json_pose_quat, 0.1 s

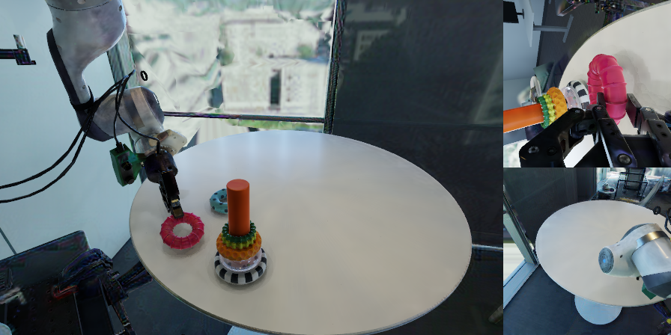R 385 62 47, -15 -85 -51, 5 50 -86, 29. Camera 234 -424 432, 53 70 -48, 79 -62 -2
{"arm": {"position": [0.385, 0.062, 0.047], "rotation": [0.051, -0.060, -0.866, 0.494], "gripper": 0.029}}

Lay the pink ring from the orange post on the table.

{"arm": {"position": [0.394, 0.064, 0.037], "rotation": [0.032, -0.062, -0.865, 0.497], "gripper": 0.000}}
